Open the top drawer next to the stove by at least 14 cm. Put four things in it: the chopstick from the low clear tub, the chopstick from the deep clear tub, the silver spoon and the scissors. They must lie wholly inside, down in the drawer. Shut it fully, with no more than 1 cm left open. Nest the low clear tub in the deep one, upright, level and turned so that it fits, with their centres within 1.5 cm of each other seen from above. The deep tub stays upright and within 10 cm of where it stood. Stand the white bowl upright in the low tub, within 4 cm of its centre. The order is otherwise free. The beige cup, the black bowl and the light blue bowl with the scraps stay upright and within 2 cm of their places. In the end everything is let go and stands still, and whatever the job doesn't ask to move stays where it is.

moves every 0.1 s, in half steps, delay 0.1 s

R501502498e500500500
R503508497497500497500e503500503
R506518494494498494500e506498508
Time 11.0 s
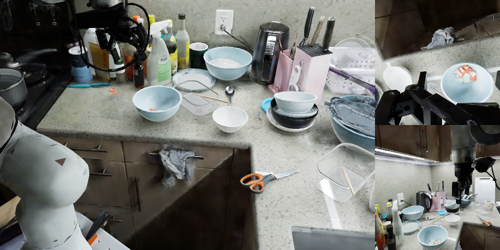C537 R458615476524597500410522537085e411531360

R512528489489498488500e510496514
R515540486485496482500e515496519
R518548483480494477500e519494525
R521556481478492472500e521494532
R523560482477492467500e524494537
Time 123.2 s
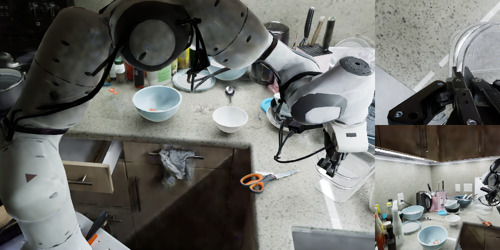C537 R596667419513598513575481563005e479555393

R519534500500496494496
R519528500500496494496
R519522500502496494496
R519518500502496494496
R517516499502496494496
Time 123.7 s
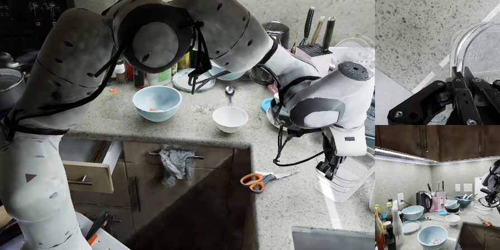C537 R596670419513598513575481564005e480556393

R517516499500496494496
R515514500
R511512499
R506506500
R504508499
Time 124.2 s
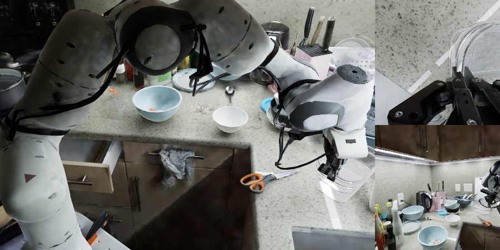C537 R598671419516598514573479565005e480557393

R502508501
R502508501
R502508501499502502522
R502506501499502502522
R502508501499502502520
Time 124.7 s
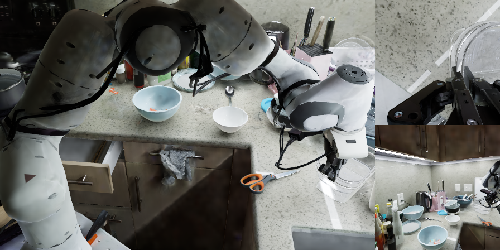C537 R598671419516598514573479565010e481557393

R500508500499500502511
hold
R504494501
R504486501
R502484501
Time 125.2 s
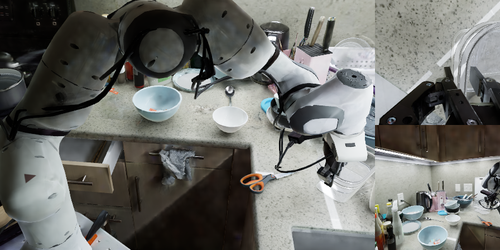C537 R598673419515598513573480565026e482559394

R497488501
R494492500
R492496499
R492496499
R483450493
R475404488
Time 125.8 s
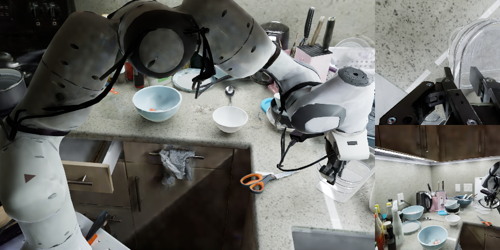C537 R599672419516598514573479565026e481558393

R455392502502502501506
R436400517500502500506
R423426526498502499506
R409464540496502499500
R406492545496502499500
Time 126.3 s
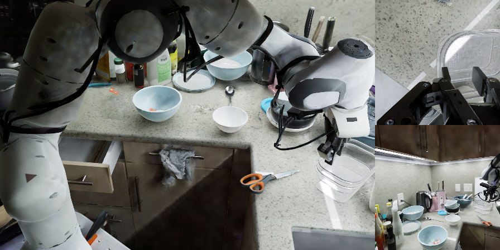C537 R594655424517597518573476564032e474550391

R409506548496502494500
R431510532496502494500
R433508533496502492500
R432504535496502492500
R425502543497502491500
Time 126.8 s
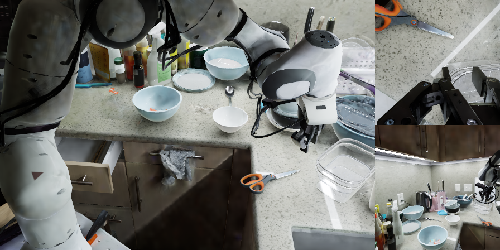C537 R581655435517597519573475564032e465544392

R437500534498502493500
R433498539498502493500
R430498541499502491500
R425500545499502491500
R436500536499502491500
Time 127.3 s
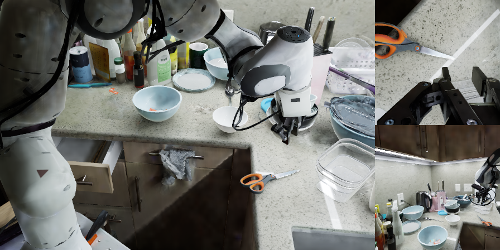C537 R570656444519596520572472563032e459541393

R433500537501502492500
R431498539501502492500
R425500545501502492500
R436498536501502492500
R433498539501500492500
